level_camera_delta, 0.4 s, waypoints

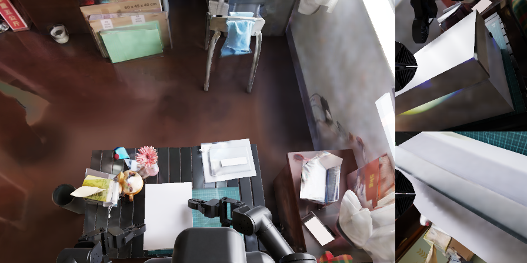R -37 1330 281, -81 51 30, -59 -66 -46, 0. L -235 1329 177, 79 49 38, -62 67 42, 0. Camera 1485, 0 90 43, 100 0 0

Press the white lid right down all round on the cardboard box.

R482499537496499503500 L516501464495502500500
